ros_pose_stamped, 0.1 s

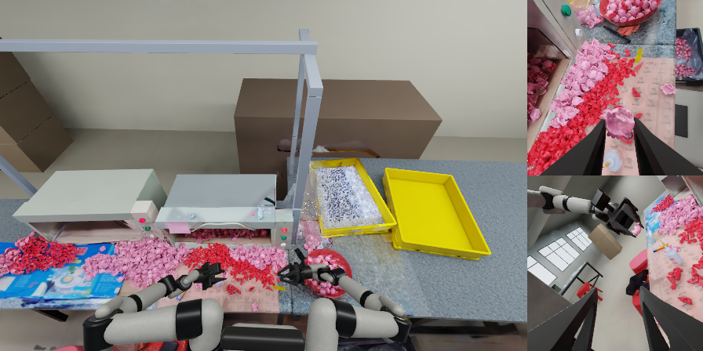R 310 -61 193, -22 97 8, 71 21 -67, 43. L 307 192 187, 28 -75 -59, -96 -23 -16, 28. Camera -105 -12 1255, 69 4 -72, 4 -100 -1
right_pose: {position: {x: 0.3104, y: -0.0608, z: 0.1934}, orientation: {x: -0.587, y: -0.342, z: -0.223, w: 0.699}}
right_gripper: {position: 0.0430}
left_pose: {position: {x: 0.3065, y: 0.1920, z: 0.1867}, orientation: {x: 0.678, y: -0.581, z: 0.395, w: 0.218}}
left_gripper: {position: 0.0279}

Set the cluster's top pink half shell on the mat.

right_pose: {position: {x: 0.3062, y: -0.0527, z: 0.2101}, orientation: {x: -0.572, y: -0.292, z: -0.229, w: 0.731}}
right_gripper: {position: 0.0444}
left_pose: {position: {x: 0.2993, y: 0.1193, z: 0.1975}, orientation: {x: 0.564, y: -0.603, z: 0.496, w: 0.267}}
left_gripper: {position: 0.0230}
